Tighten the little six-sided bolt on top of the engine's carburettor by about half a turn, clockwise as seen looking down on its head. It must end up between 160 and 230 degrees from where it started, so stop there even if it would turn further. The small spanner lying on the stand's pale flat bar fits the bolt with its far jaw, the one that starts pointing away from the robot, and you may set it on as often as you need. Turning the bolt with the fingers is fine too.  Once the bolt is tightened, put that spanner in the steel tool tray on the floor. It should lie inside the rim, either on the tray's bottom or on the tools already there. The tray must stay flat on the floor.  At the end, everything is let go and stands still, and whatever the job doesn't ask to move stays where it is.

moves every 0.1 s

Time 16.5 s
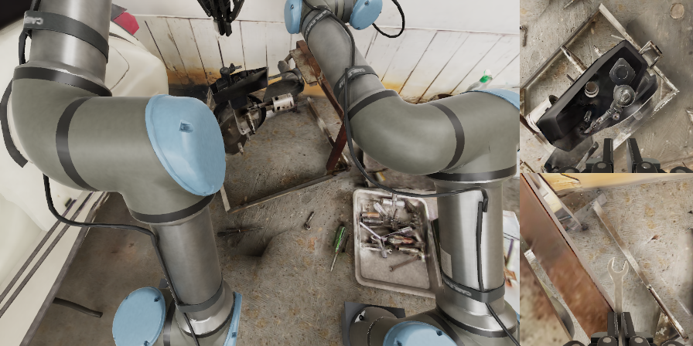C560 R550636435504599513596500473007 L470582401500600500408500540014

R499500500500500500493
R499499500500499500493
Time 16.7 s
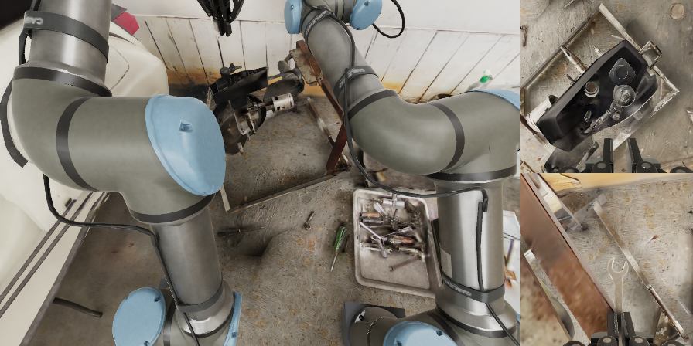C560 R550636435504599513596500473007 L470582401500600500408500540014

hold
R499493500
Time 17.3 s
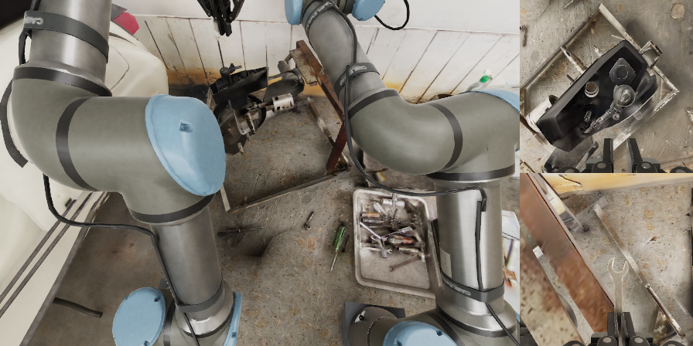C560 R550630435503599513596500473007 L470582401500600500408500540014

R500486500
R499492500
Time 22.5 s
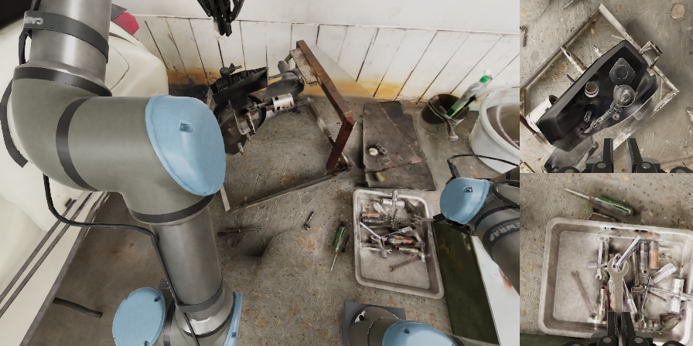C560 R616659294487599501506500600007 L470582401500600500408500540014

R503512502500499500493
R506524503
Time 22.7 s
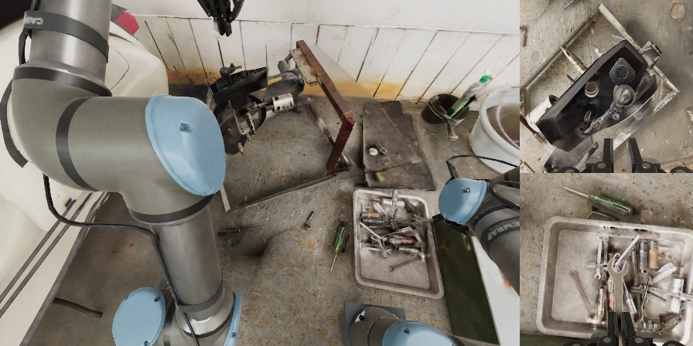C560 R617662295487599501505500600007 L470582401500600500408500540014

R508537504500497500493
R510547502500497500493
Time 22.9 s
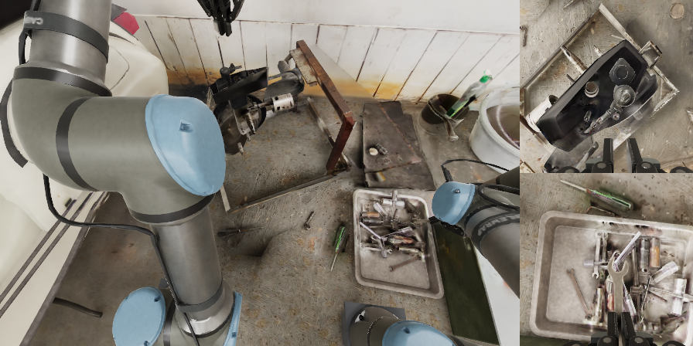C560 R618669296487599501504499600007 L470582401500600500408500540014

R511556499499496500493
R511561494499496500493
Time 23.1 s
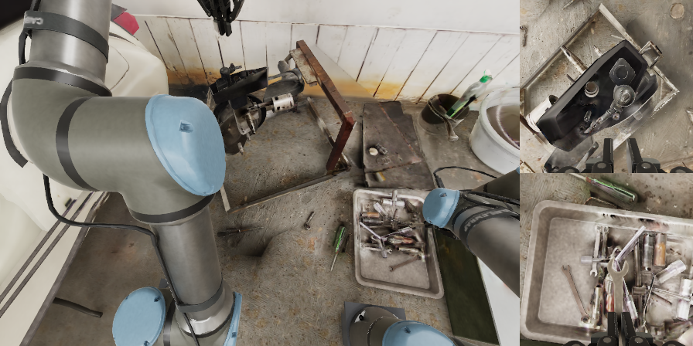C560 R620679296487599500501500600007 L470582401500600500408500540014

R509565489499495500493
R507566482500495500493
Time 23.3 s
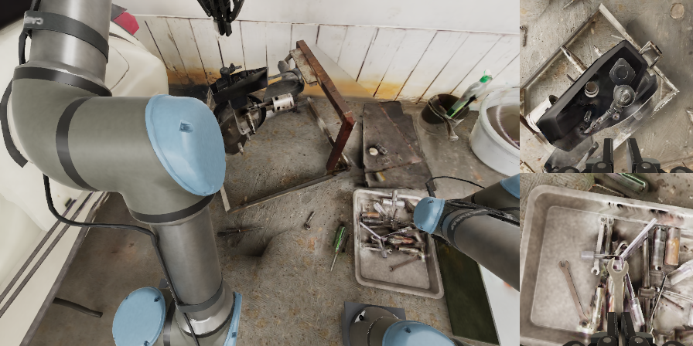C560 R622691293487599500498500600007 L470582401500600500408500540014

R505565475500496500493
R503561469500496500493
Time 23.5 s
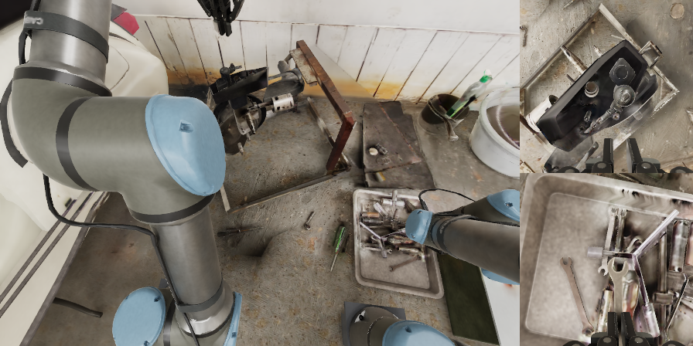C560 R623703289487599500495500600007 L470582401500600500408500540014

R500556466499496501493
R497550463499495501493
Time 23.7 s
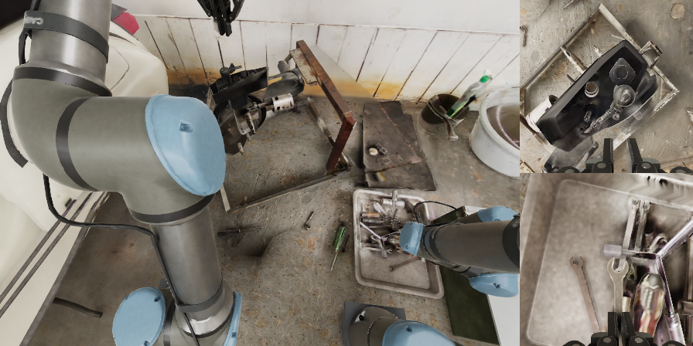C560 R623713282486599499492500600007 L470582401500600500408500540014

R495542463500495500493
R494534464500496500493
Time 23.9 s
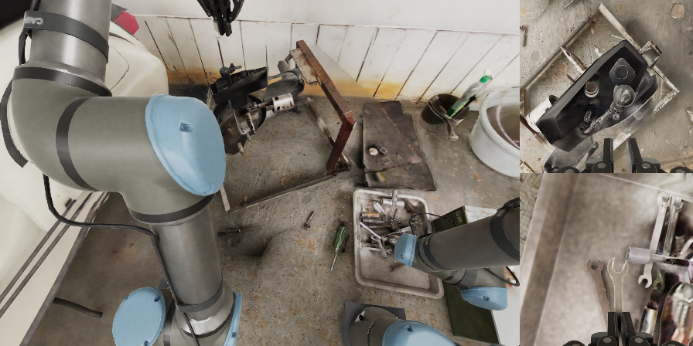C560 R622721276486599499489500599007 L470582401500600500408500540014

R494526468500497500493
R494520473499497500493
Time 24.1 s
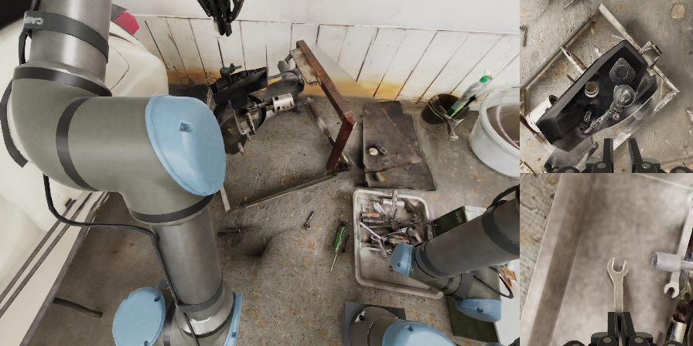C560 R621725270486599499487500599007 L470582401500600500408500540014

R494514479
R496508487
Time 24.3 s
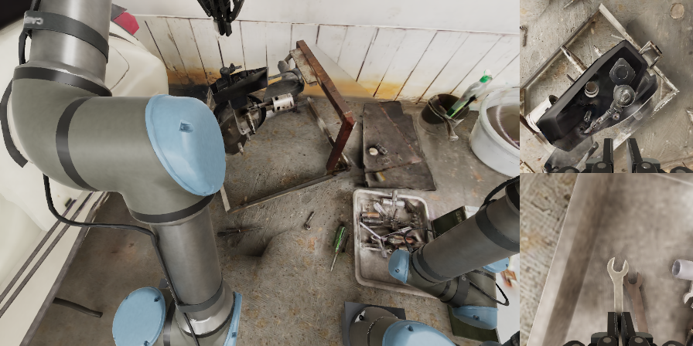C560 R620728266487599498486500599007 L470582401500600500408500540014

R498503494
hold
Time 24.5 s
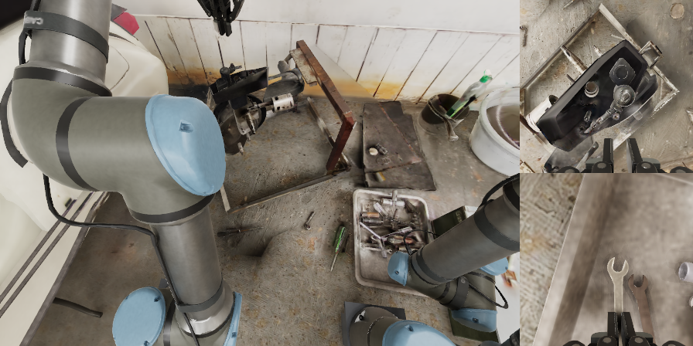C560 R620728266487599498486500599007 L470582401500600500408500540014

hold
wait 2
R500503500
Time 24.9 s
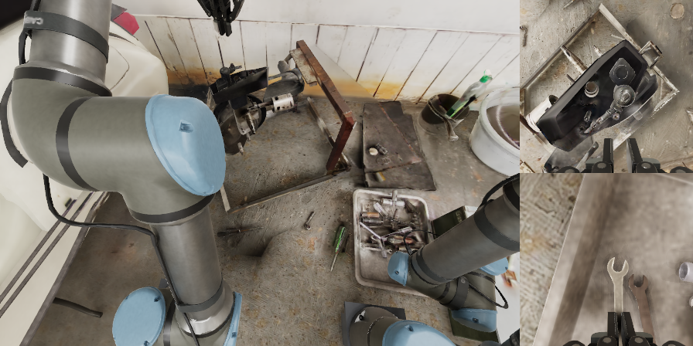C560 R620728265487599498486500599007 L470582401500600500408500540014

R500505500
R501506500
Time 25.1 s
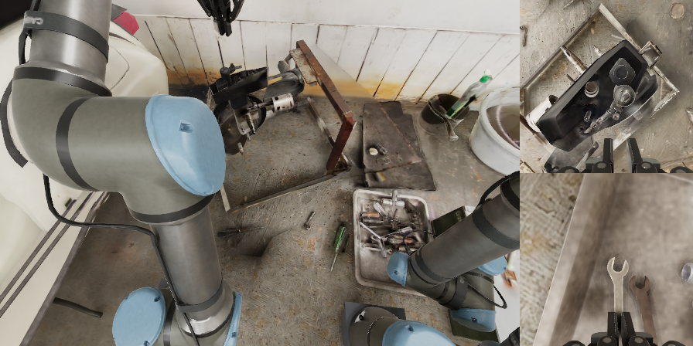C560 R620729265487599497486501599007 L470582401500600500408500540014

R501504501
R501504501
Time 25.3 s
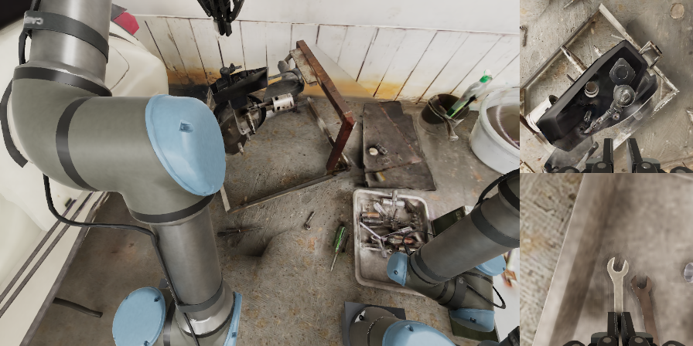C560 R620730265487599497486501599007 L470582401500600500408500540014

R500504501
R500504501
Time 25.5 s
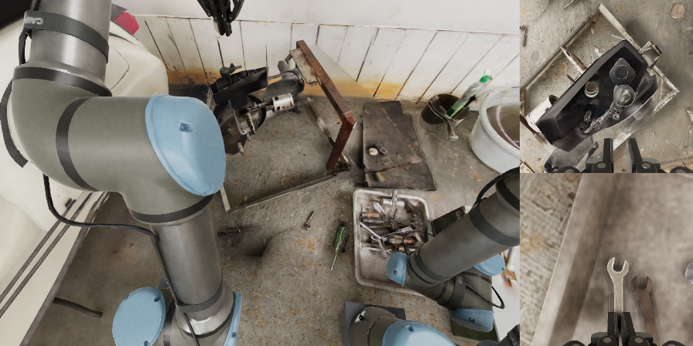C560 R620731265487599497486501599007 L470582401500600500408500540014

R500503501
R500502502
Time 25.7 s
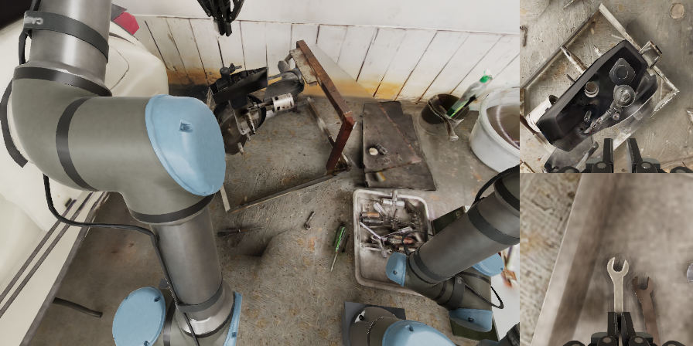C560 R620731265487599497486501599007 L470582401500600500408500540014

R500502502
R500502502
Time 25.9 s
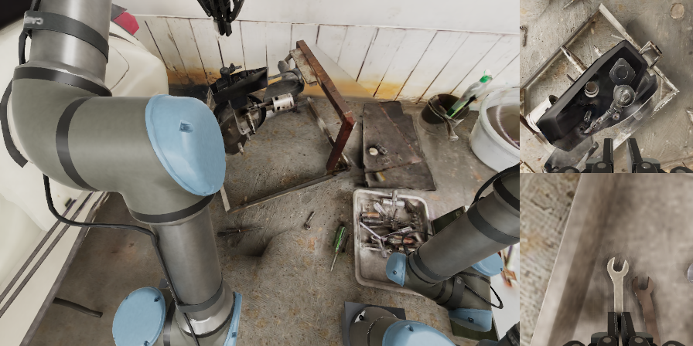C560 R620732265487599497486501599007 L470582401500600500408500540014

R500503501
R500503501
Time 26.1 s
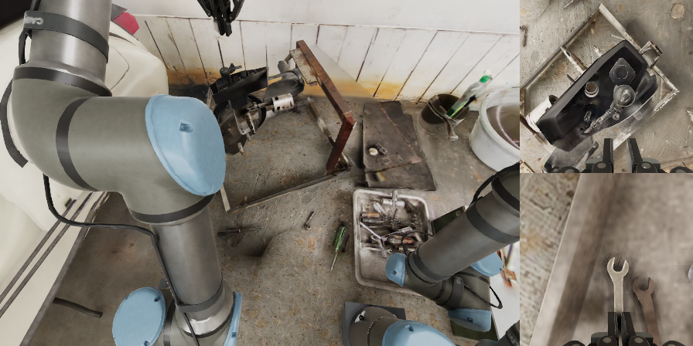C560 R620732265487599497486501599007 L470582401500600500408500540014

R500503502
R501502502
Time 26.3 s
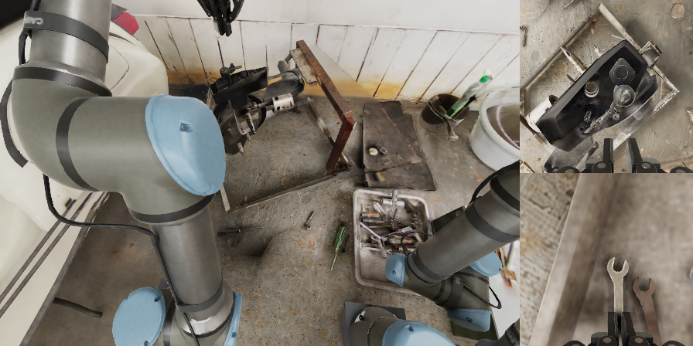C560 R620733265487599497486501599007 L470582401500600500408500540014

R501502502
R500503501
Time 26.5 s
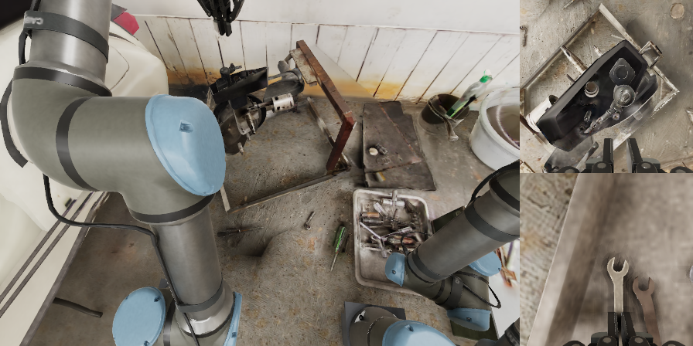C560 R620733265487599498486501599007 L470582401500600500408500540014

R500503501
R500502501501500500518
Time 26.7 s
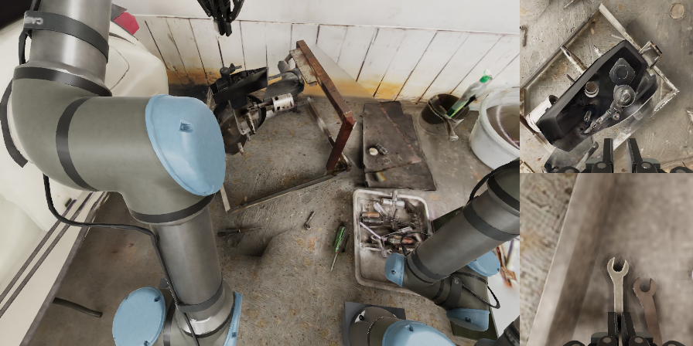C560 R620734265487599498486501599007 L470582401500600500408500540014

R500500502501500500518
R500500501500500500518
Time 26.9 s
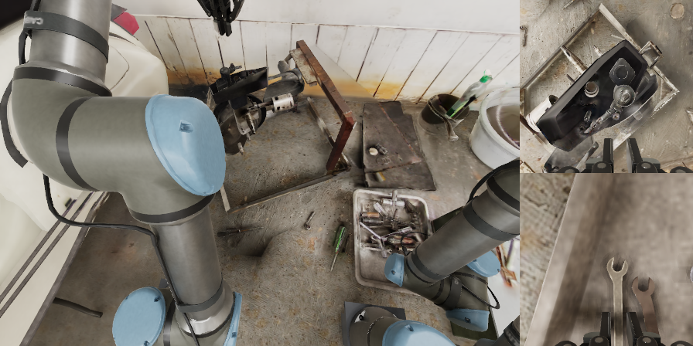C560 R620734265487599498486500599017 L470582401500600500408500540014

R500500500500500500508
hold
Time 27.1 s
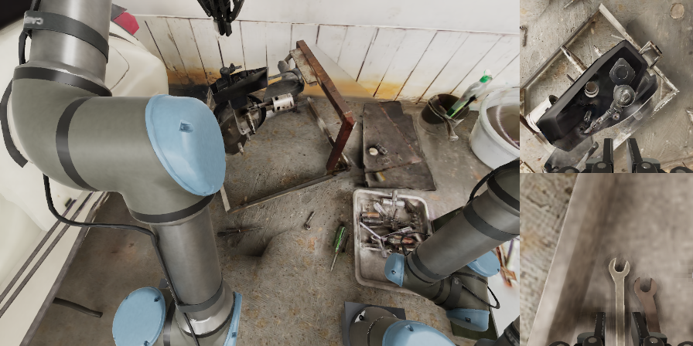C560 R620734265487599498486500599025 L470582401500600500408500540014

hold
hold
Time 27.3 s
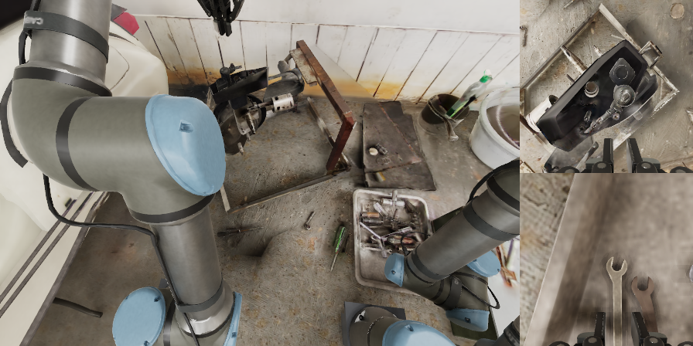C560 R620734266487599498486500599025 L470582401500600500408500540014

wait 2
R500497501
R501489502
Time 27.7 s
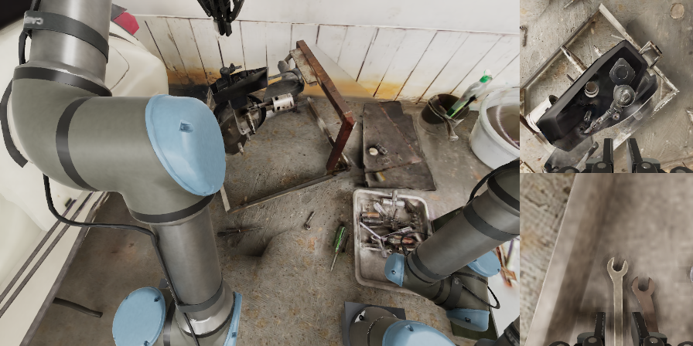C560 R620733265487599498486500599025 L470582401500600500408500540014

R502477504
R502467505
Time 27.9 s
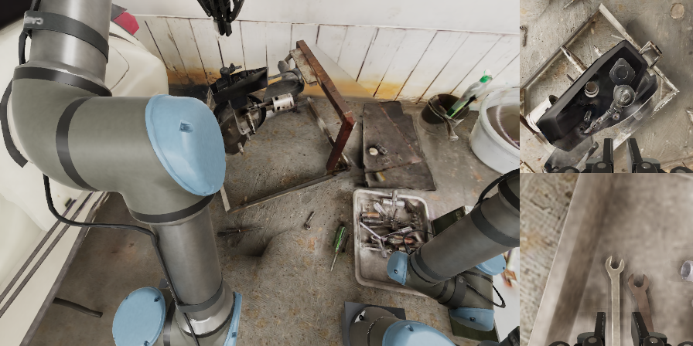C560 R621728266487599498486500599025 L470582401500600500408500540014

R502461503
R500460500
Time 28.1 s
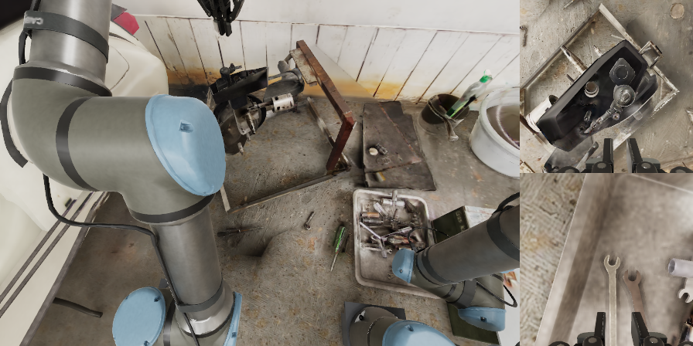C560 R621721266487599498486500599025 L470582401500600500408500540014

R499463498
R498470497
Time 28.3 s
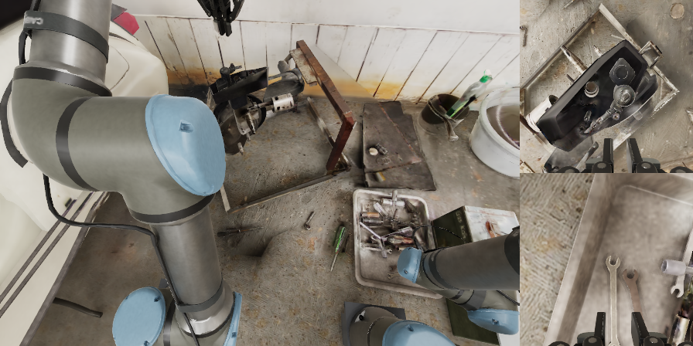C560 R620715266487599498486500599025 L470582401500600500408500540014

R499481498
R499491499
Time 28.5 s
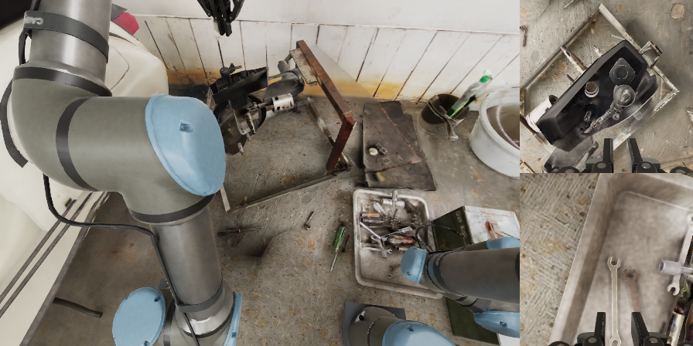C560 R620711265487599498486500599025 L470582401500600500408500540014

hold
hold
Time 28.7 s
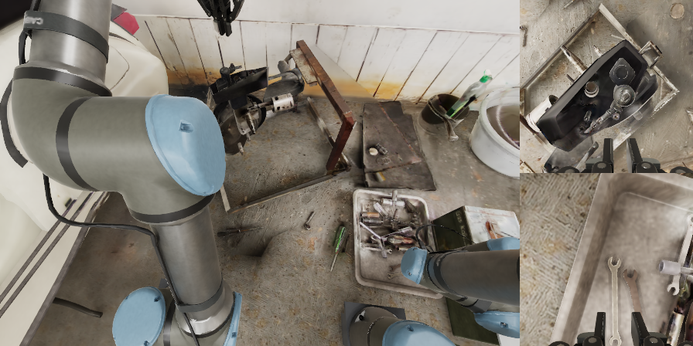C560 R620711265487599498486500599025 L470582401500600500408500540014

hold
hold
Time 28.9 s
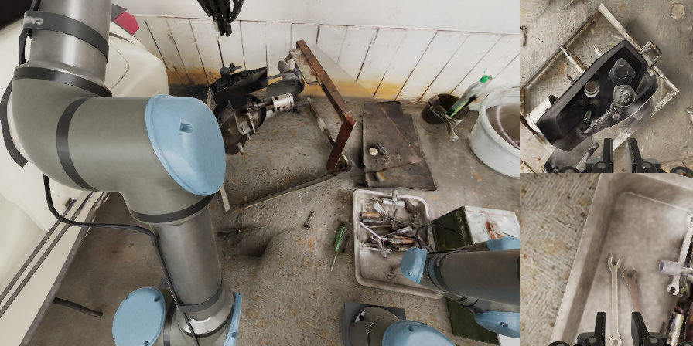C560 R620711265487599498486500599025 L470582401500600500408500540014

hold
hold
